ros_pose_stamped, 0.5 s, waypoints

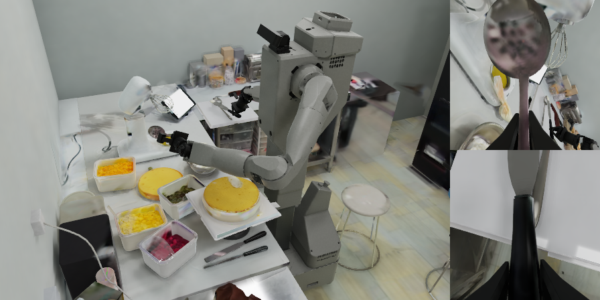R 63 -579 79, 19 -48 -86, -96 -27 -6, 28. L 575 -104 295, 10 -97 -21, -45 -23 86, 9. Camera 900 1491 1321, -29 -77 -56, -94 35 0
right_pose: {position: {x: 0.0633, y: -0.5793, z: 0.0786}, orientation: {x: 0.765, y: -0.587, z: 0.226, w: 0.137}}
right_gripper: {position: 0.0280}
left_pose: {position: {x: 0.5749, y: -0.1043, z: 0.2954}, orientation: {x: 0.764, y: -0.151, z: 0.182, w: 0.600}}
left_gripper: {position: 0.0094}

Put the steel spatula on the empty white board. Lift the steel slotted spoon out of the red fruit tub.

right_pose: {position: {x: 0.0147, y: -0.6373, z: 0.0771}, orientation: {x: 0.723, y: -0.639, z: 0.210, w: 0.156}}
right_gripper: {position: 0.0000}
left_pose: {position: {x: 0.5516, y: -0.1826, z: 0.3031}, orientation: {x: 0.708, y: -0.126, z: 0.178, w: 0.671}}
left_gripper: {position: 0.0000}
